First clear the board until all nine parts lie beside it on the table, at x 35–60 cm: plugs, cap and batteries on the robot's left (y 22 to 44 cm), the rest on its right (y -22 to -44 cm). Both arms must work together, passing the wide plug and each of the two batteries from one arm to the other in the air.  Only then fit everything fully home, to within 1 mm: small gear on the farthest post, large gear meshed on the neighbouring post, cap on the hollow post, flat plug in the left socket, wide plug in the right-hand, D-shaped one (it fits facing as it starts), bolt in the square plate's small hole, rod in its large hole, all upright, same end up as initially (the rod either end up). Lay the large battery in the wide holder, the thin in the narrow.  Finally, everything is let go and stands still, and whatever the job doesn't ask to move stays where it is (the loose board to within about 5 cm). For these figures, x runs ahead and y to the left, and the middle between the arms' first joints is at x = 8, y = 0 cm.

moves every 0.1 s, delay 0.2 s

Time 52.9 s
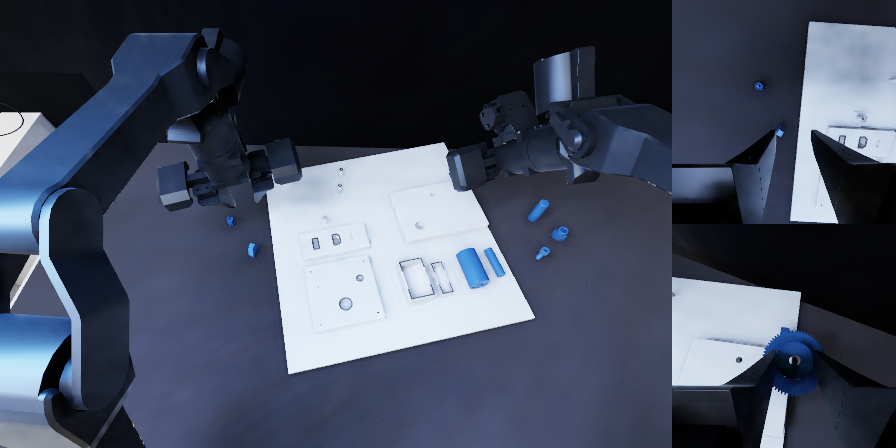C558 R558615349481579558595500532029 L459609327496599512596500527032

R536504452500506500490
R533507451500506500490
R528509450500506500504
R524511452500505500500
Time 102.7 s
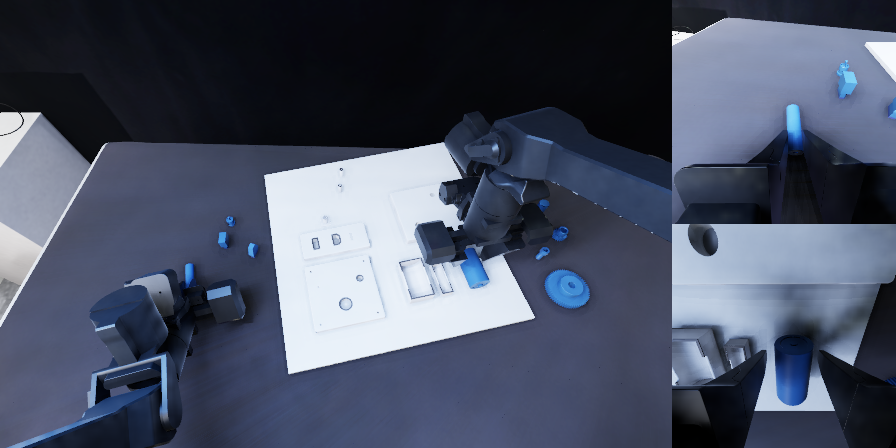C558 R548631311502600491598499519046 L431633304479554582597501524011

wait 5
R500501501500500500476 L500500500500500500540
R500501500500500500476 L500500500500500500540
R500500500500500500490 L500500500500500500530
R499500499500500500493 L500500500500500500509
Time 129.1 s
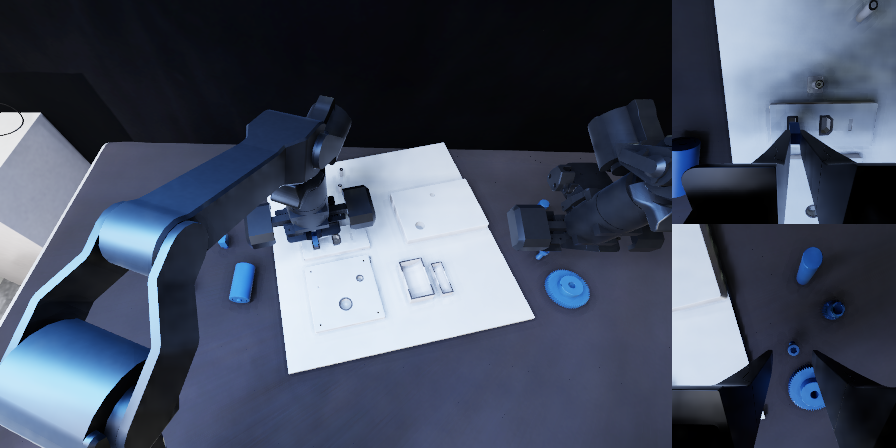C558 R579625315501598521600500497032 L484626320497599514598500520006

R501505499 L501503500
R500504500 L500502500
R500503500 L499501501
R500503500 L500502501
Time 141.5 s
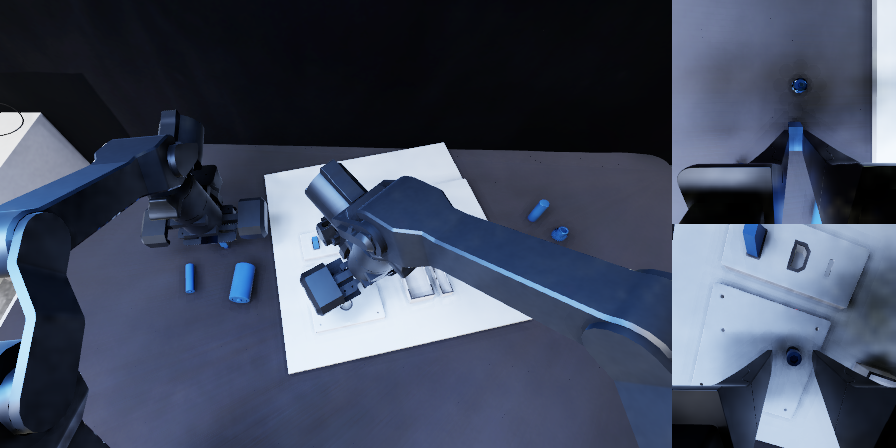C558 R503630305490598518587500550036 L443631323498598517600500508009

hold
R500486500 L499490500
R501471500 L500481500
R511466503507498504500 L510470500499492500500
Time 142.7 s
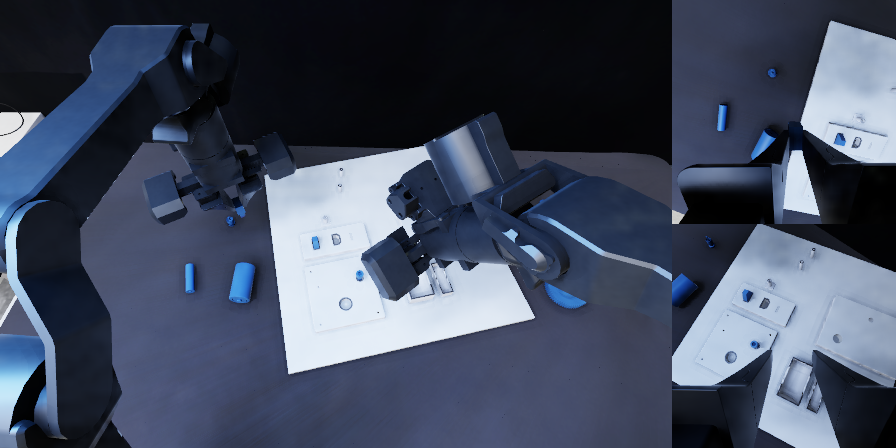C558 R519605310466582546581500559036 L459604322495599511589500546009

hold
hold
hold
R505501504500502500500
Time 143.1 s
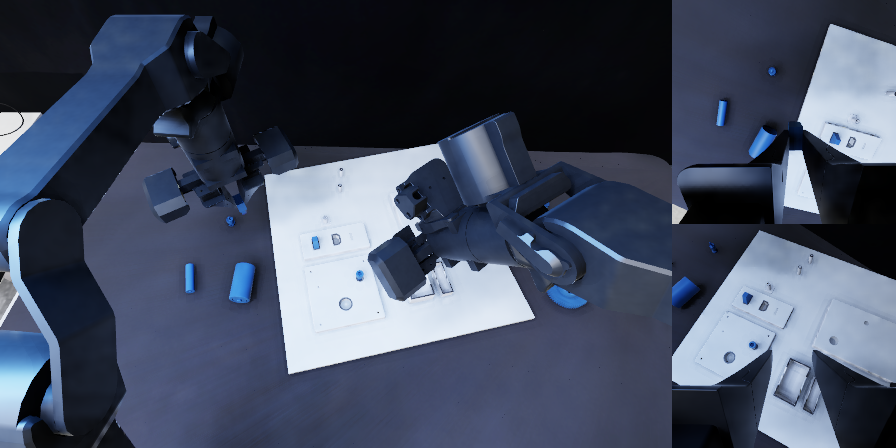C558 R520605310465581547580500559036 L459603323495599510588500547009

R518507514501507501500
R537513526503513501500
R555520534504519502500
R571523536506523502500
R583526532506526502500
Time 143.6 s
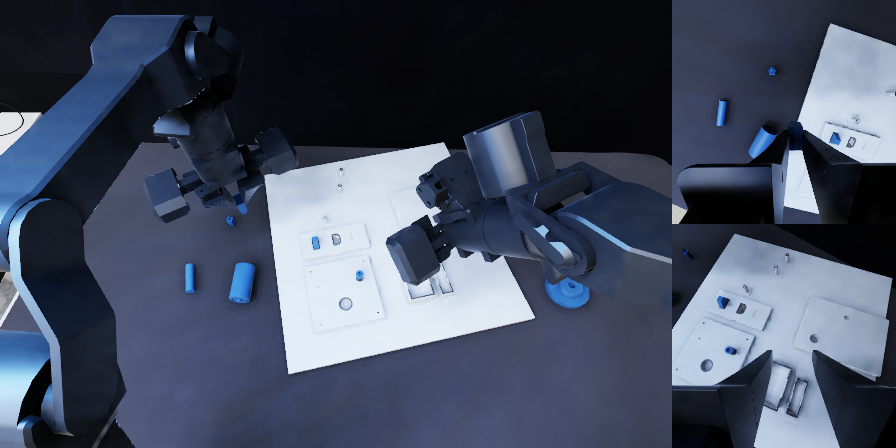C558 R530608316470579553587500549036 L459604323495599510588500547009

R590525524507527502500
R591524514507526502500
R586521504507524501500
R573517498506521500500
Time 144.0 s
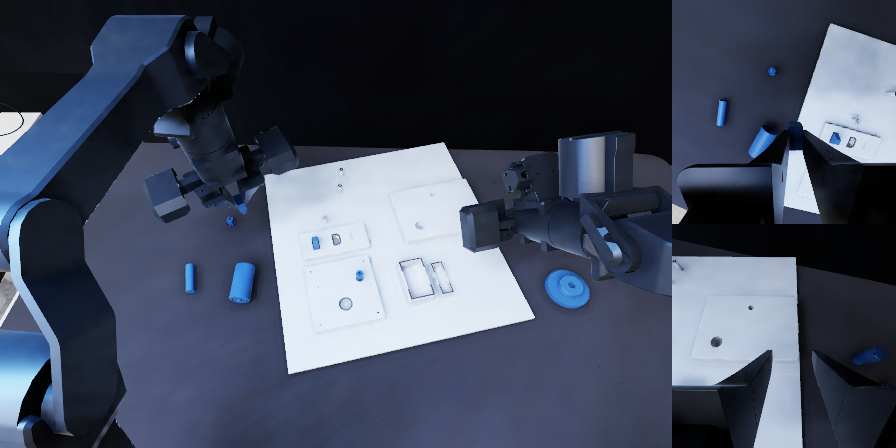C558 R563618328490573568599499515036 L459604323495599510588500547009

R556513494504517500500
R533508495502510500500
R513503497501504500500
R502501499
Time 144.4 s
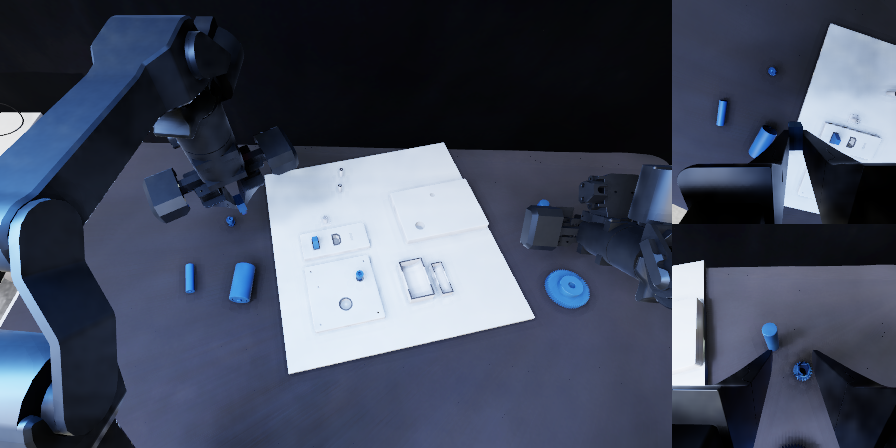C558 R590624327509568573599500488036 L459604323495599510588500547009

hold
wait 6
L510507502499502500500
L536522506499508500500
L566540507498516499500
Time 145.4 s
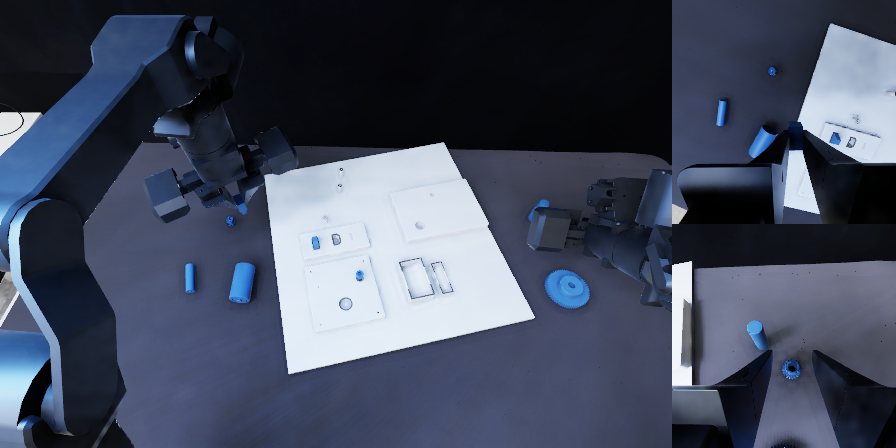C558 R592624326510567573599500486036 L459604323495599510588500547009

L583550501498520499500
L577548494498518499500
L553534491498512500500
L522515495499505500500
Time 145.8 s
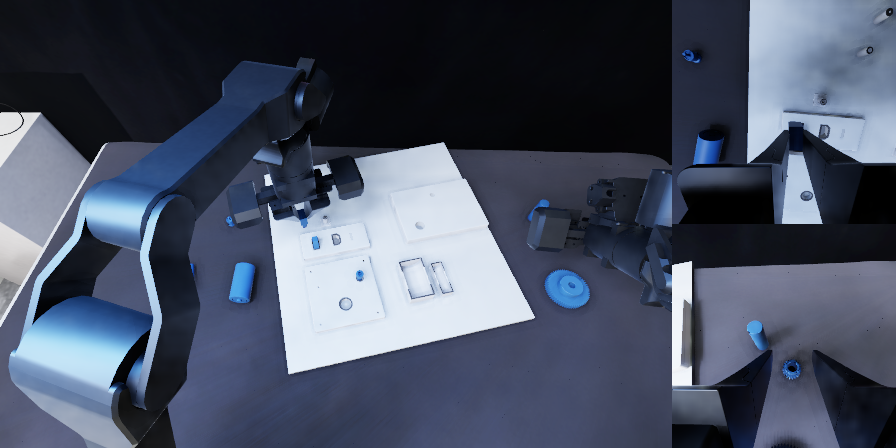C558 R592624326510567573599500486036 L488622323498600509597500523009

L503503500
hold
hold
hold
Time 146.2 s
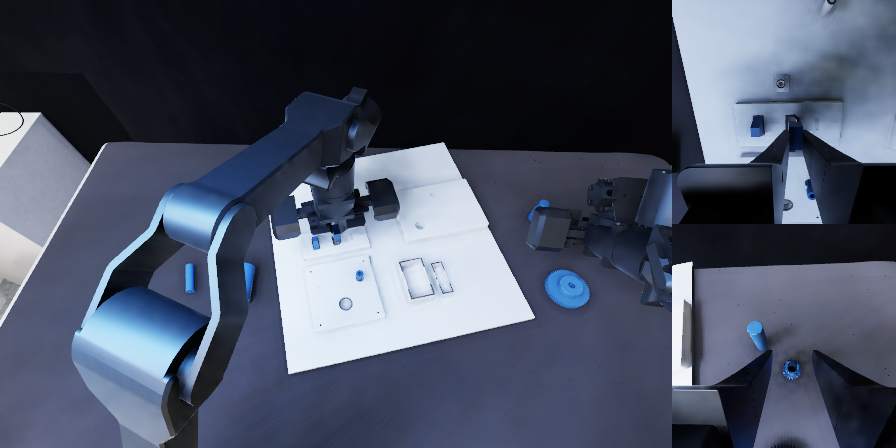C558 R592624327510567573599500486036 L493626322498600508598500520009

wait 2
R500502500 L500501500
R500504500 L500504499
R500504499 L500504499
R500504499 L500503500
R500504499 L499502500
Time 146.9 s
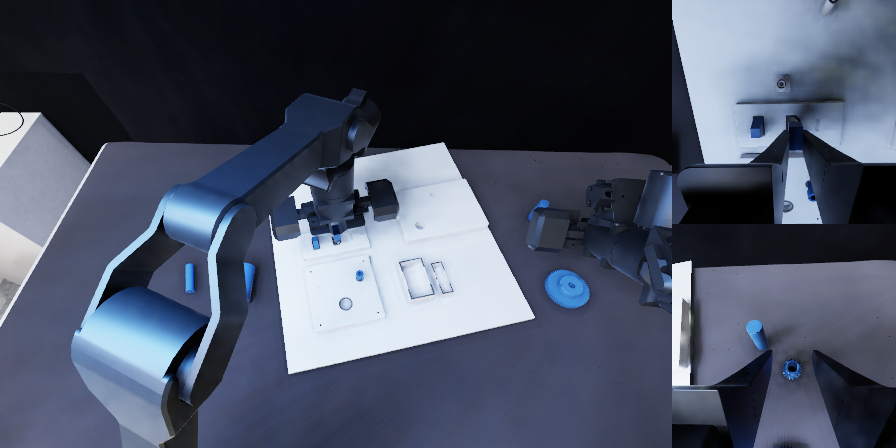C558 R592625327510567573599500486036 L494626322498600508598500520009

R500503499 L500502500
R500503500 L500502500
R499505500 L500503500
R500503500 L500502500
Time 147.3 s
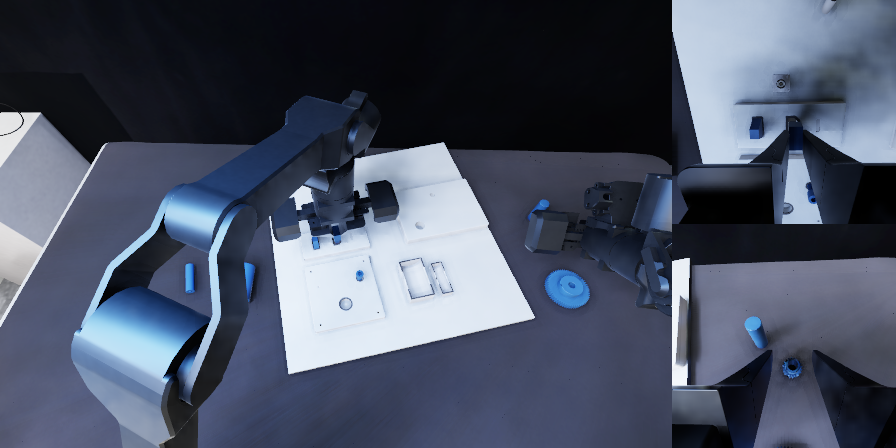C558 R592626326510567573599500486036 L494627322499600508598500520009

R500503499 L499501500501500501500
R500504500 L498503500
R500504499 L499502501
R500503500 L500501500502500500500
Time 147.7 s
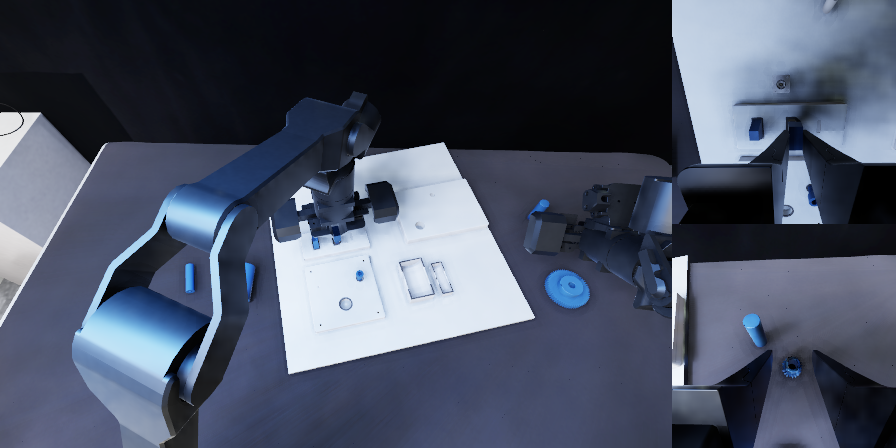C558 R592627326510567573599500486036 L494627322498600509598500519009

R500504500 L500500500505500500500
R500503500 L500501500504500501500
R500503499 L500501500504500501500
R501505499 L500501499505500501500
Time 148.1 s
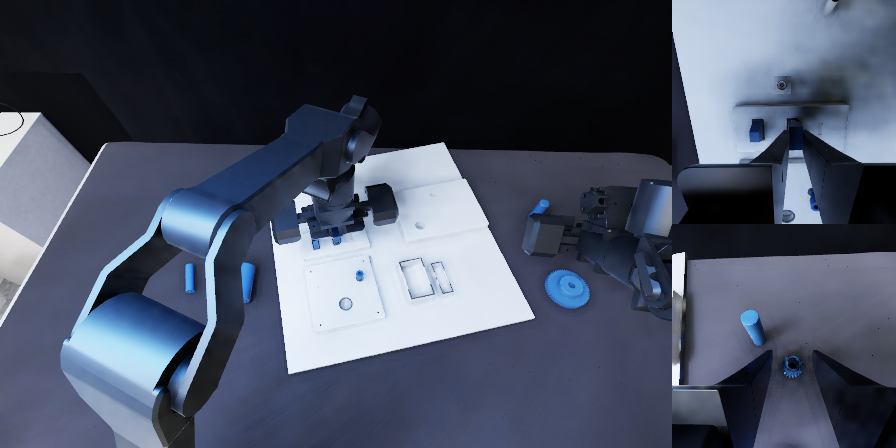C558 R592629326510567573599500486036 L493628322498599512598500519009

R500503500 L499501499503499501500
R500503500 L500502500
R500503500 L501503500
R500504499 L500504500
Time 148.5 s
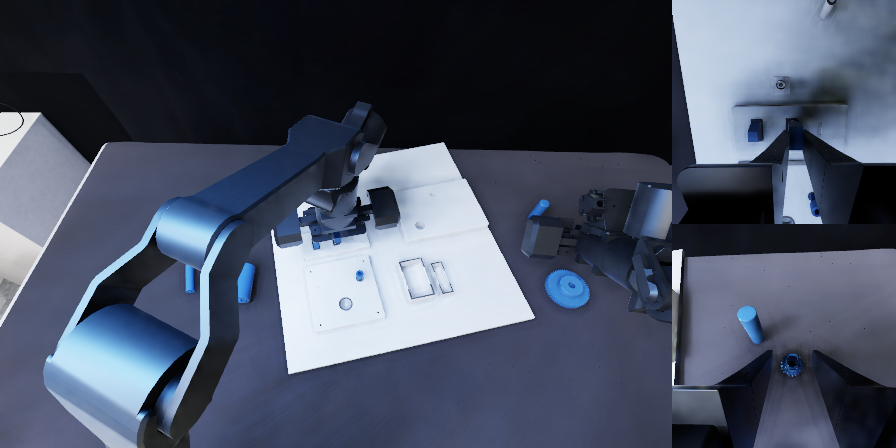C558 R592630326510567573599500486036 L494628322496599517598501519009

L500504500
L500504500
L499504500
L500503500
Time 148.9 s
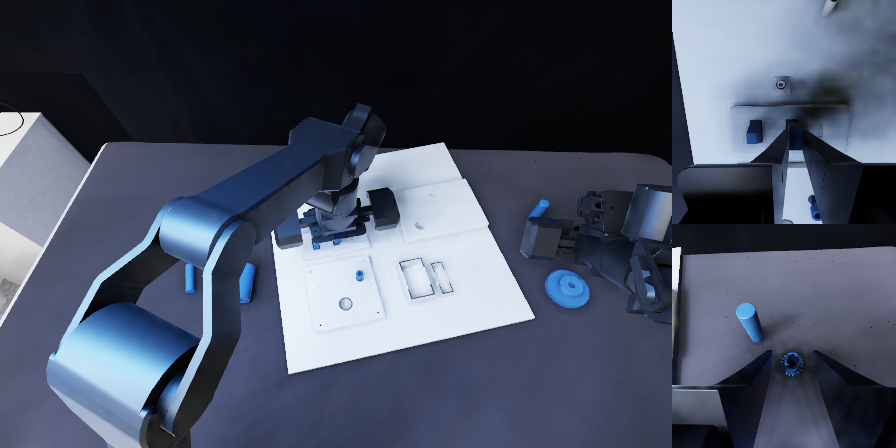C558 R592631326510567573599500486036 L494629322496599517598501520009

hold
hold
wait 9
R501500500500500500472 L499501500500500500524
R500500500500500500472 L500501499500500500524
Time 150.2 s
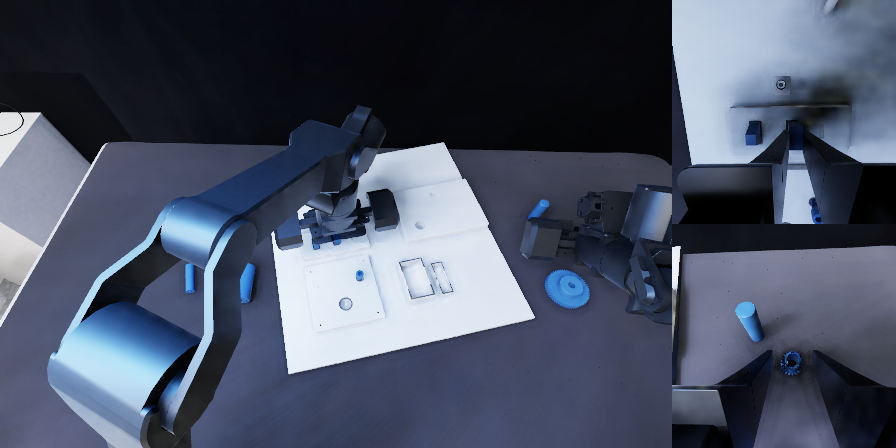C558 R592631326510567573599500486036 L494630322496599517598501520009

R500500500500500500487 L500500500500500500516
hold
hold
hold
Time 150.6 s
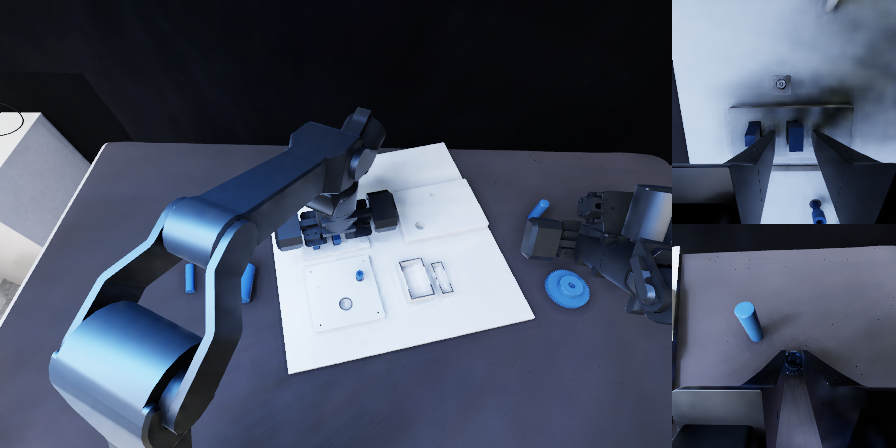C558 R592631326510567573599500486011 L493631322496599517598501520033

R500500500500500500505
R500491499 L500491500
R500482499 L500482500
R500466500 L499476500
R500453500 L500474498
R500468500 L500483499
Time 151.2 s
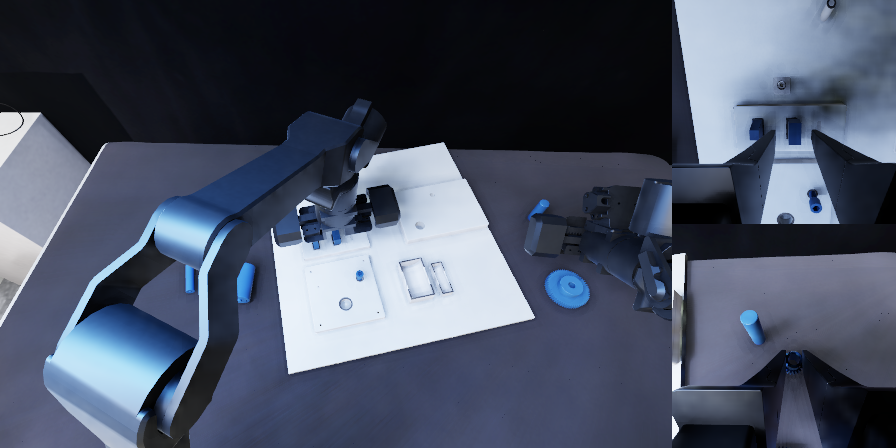C558 R592626326510567573599500486011 L494626322496599517598501520032

R500489500 L500494500
hold
hold
hold
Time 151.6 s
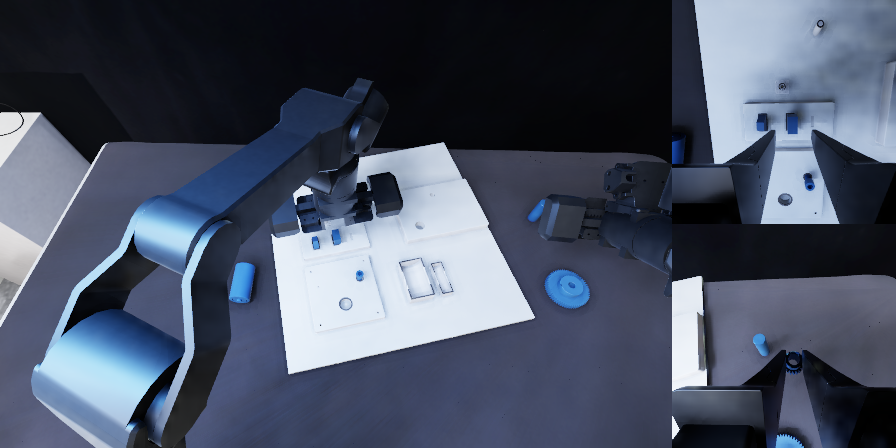C558 R592616326510567573599500486011 L494620322496598517598500520032

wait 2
L494501502
L481502509501502500500
L462504517501503500500
L446505523501505500500
L434505523501505500500
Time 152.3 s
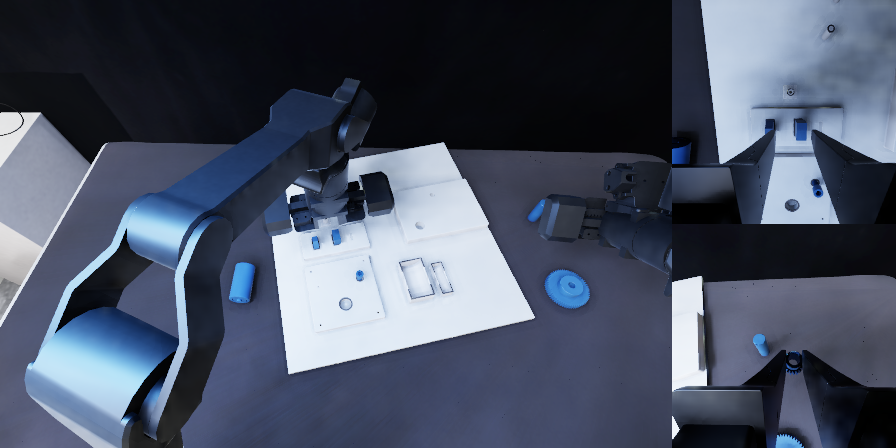C558 R592616326510567573599500486012 L489621324496598517598500519032

L427506520502506501500
L427506514502506502500
L434506509502505502500
L447504504502504501500
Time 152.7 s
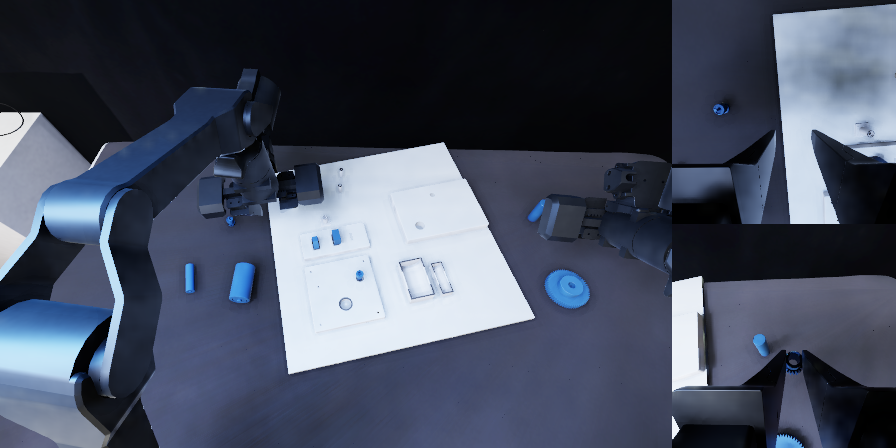C558 R592616326510567573599500486012 L458624333498598519599500511032

L468502502501503501500
L488500501
hold
hold
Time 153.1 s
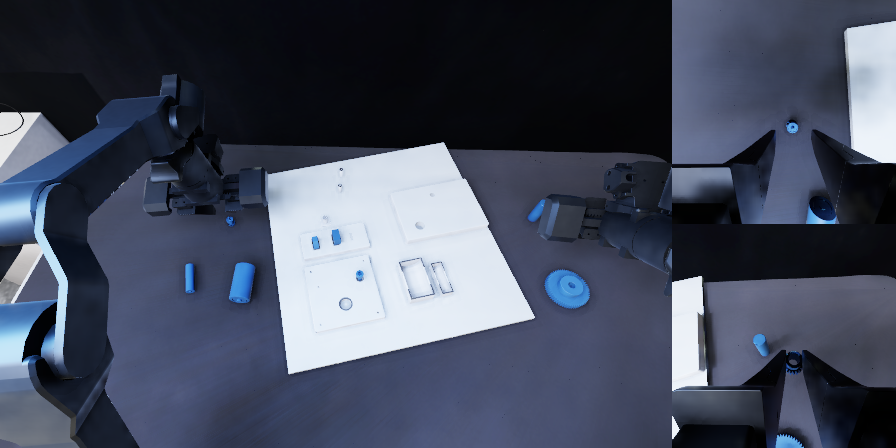C558 R592616326510567573599500486012 L444625334498598521600501507032

hold
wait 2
R498500503
R493498510500498500500
R484496519500496500500
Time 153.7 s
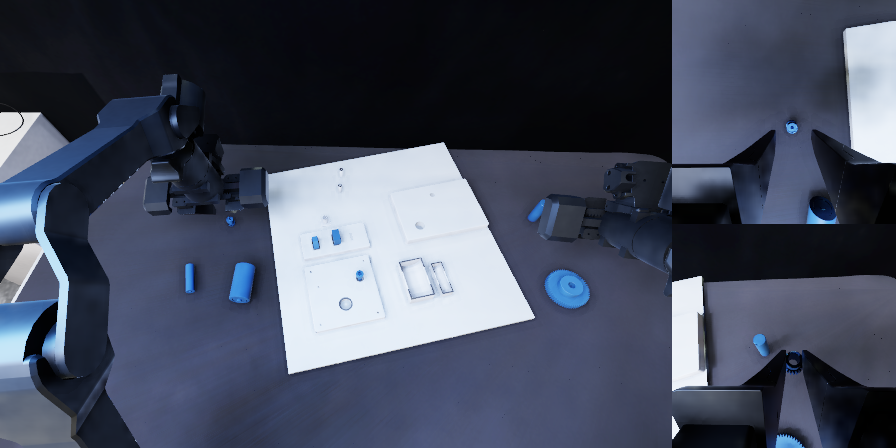C558 R592616326510567573599500486012 L444625334498598521600501507032

R475494528500493500500
R465494534500491500500
R456494538500489500500
R447495541500488500500
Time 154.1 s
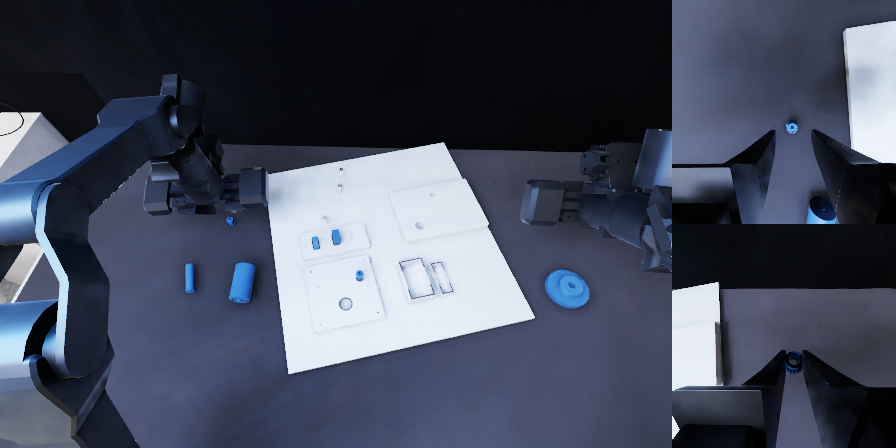C558 R584615335505567574600500494012 L444625334498598521600501507032

R439497541500487500500
R430499539500487500500
R425502534500486500500
R422505528500486500500
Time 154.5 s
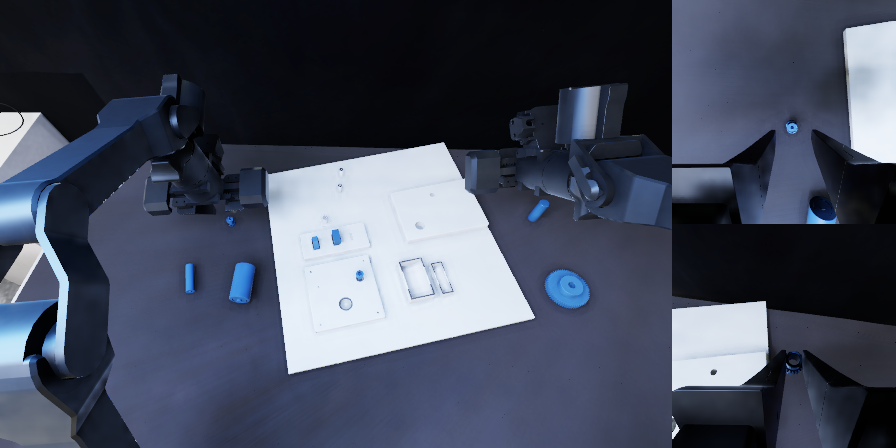C558 R562614351492568573599500511012 L444625334498598521600501507032

R420507522501486500500
R420508515501487500500
R423509509500487500500
R431510504500489501500
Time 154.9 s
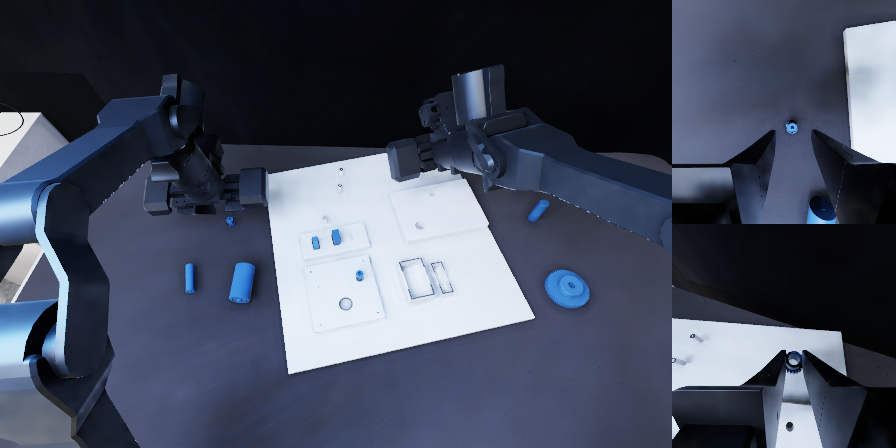C558 R530617362478567571595500530012 L444625334498598521600501507032

R439509499500490501500
R451509497500492500500
R463508495500494500500
R479505497500497500500
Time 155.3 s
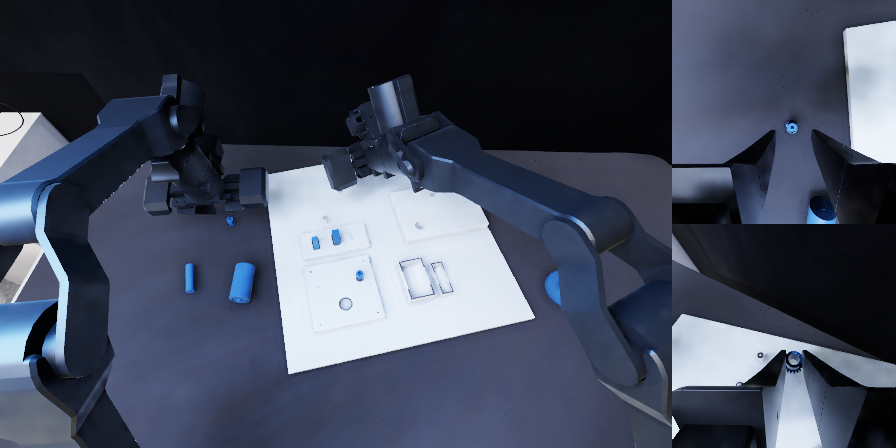C558 R504621363467567566590500545012 L444625334498598521600501507032

R492502499
hold
hold
hold
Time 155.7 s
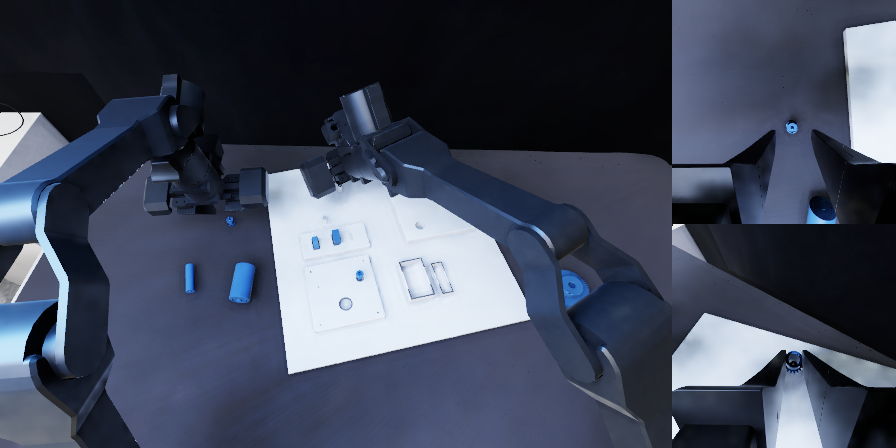C558 R496623362464567565587500549012 L444625334498598521600501507032

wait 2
R501501500 L500502500
R501503500 L499503500
R501503501 L500504500
R500502501 L500505500
R499503500 L500505499
R500503500 L500504500
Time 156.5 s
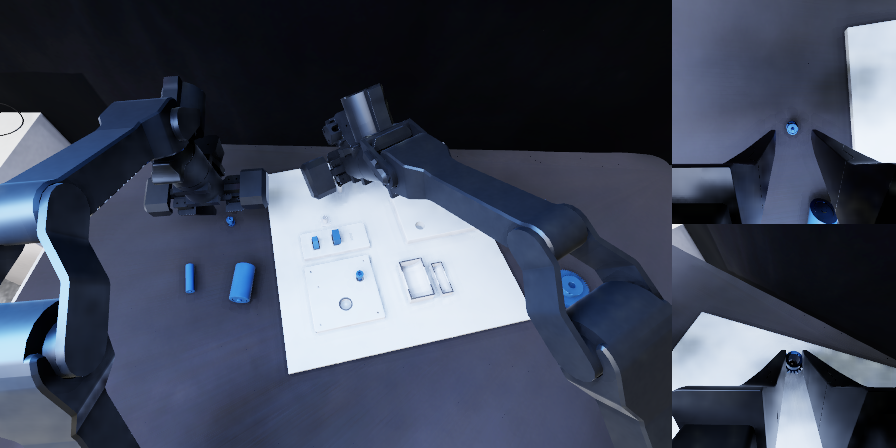C558 R496624362464567565588500548012 L444626334498598521600501507032

L501504500
R500502500 L500505500
L500505499
R499502499 L500504500
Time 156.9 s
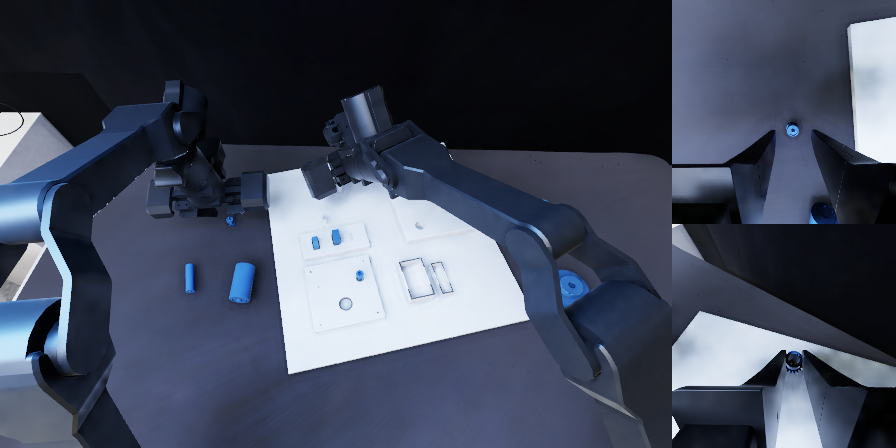C558 R496625362465567565588500548012 L444628334498598521600501507032

R498502500 L500504500
L500504500
R499500500 L500505500
R501503500 L500506499
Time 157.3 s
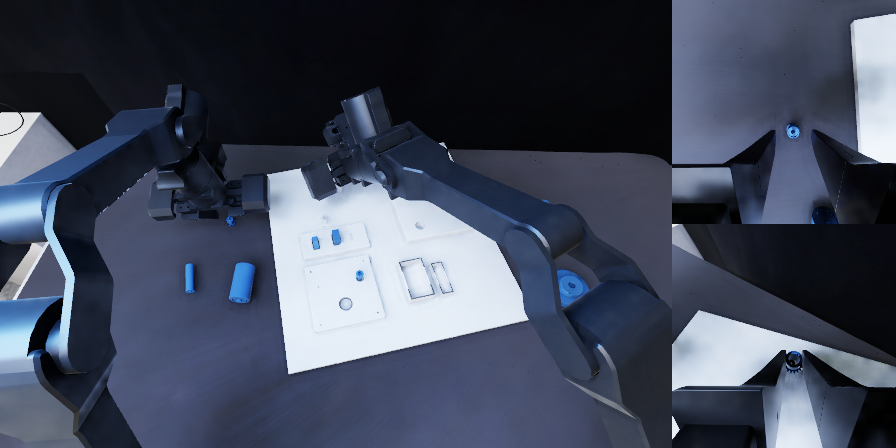C558 R496625362465567565588500548012 L444629334498598521600501507032

R501502500 L500505499
R500504500 L500504500
R500504501 L500504500
R500504500 L500504500
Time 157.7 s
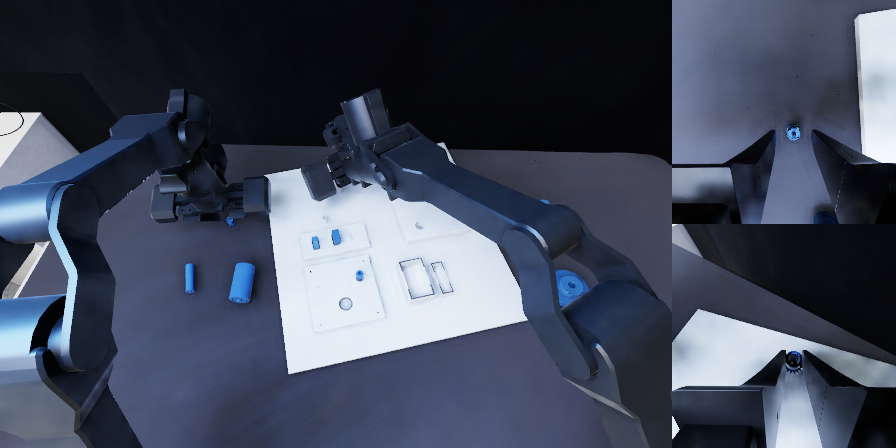C558 R496626362464567565588500548012 L444631334498598521600501507032

R501505500 L500504500
R500505500 L499505500
R499504500 L500504499
R500505500 L500503499
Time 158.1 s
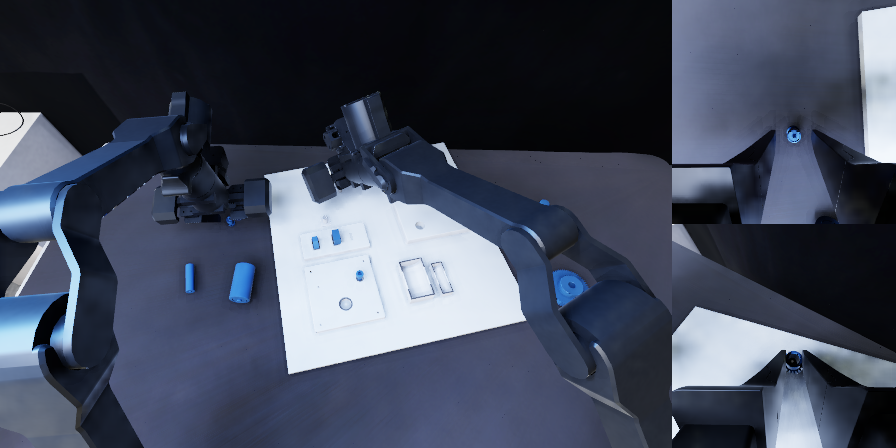C558 R496627362464567565588500548012 L444632334498598521600501507032

R499504499
R500504501
R500503500
hold
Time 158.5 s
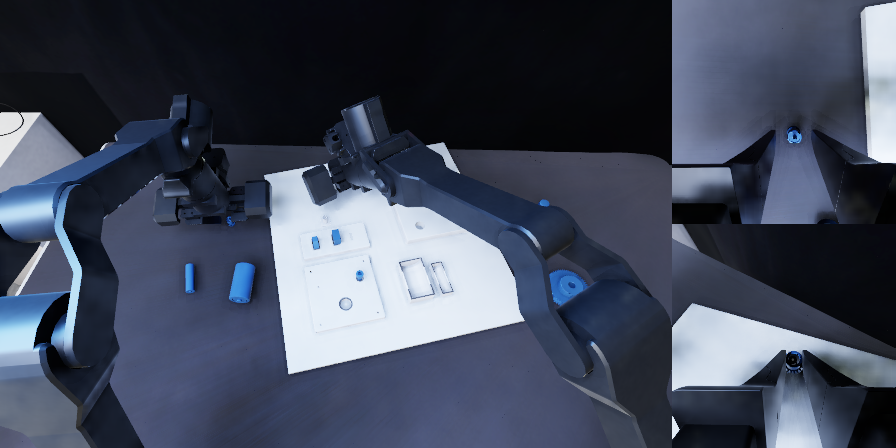C558 R496629362464567565588500548012 L444633334498598521600501507032

hold
hold
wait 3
R500500501500500500540 L500500500500500499474
R500501500500500500540 L500500500500500500474
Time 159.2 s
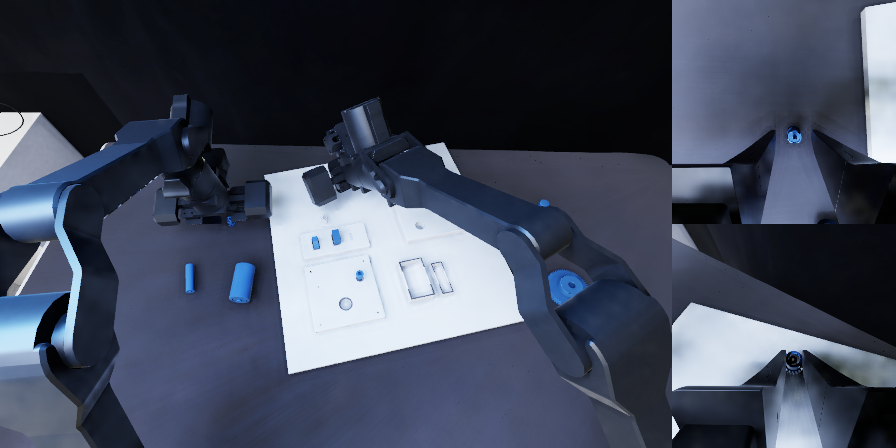C558 R496629362464567565588500548012 L444633334498598521600501507032

R500500501500500500529 L500500500500500500488
R500499500500500500508
R500497501
hold
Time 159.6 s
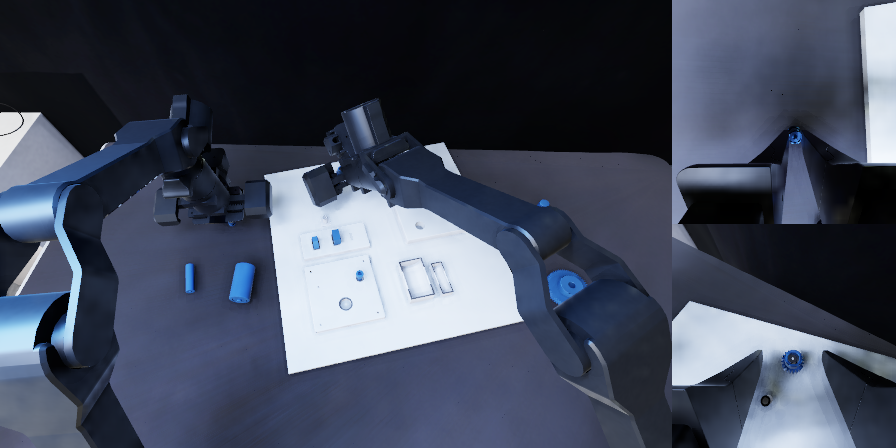C558 R496630362465567565588500548053 L444633334498598521600500507009

hold
R500491499 L500491500
R500484499 L500482500
R499478500 L500473500501492500500
R501478500 L499468499501484499500
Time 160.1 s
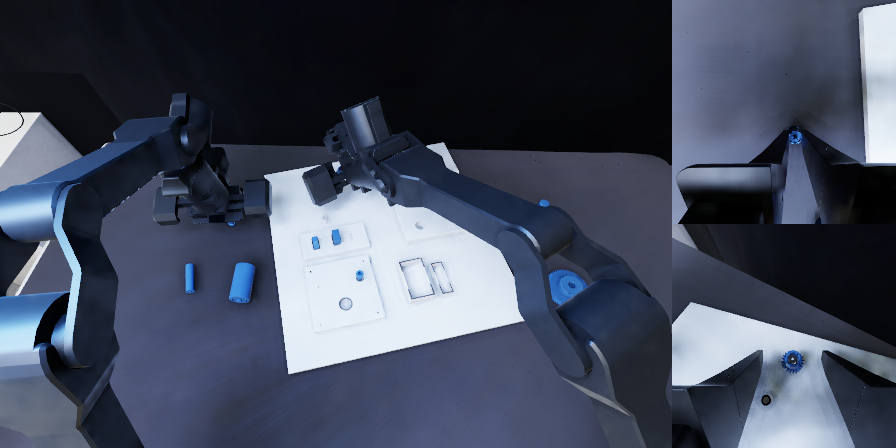C558 R496628362465568565588500548053 L444631334498598520600500507009

R501488500 L499479499500488499500
R501495500 L500492500500496500500
hold
hold
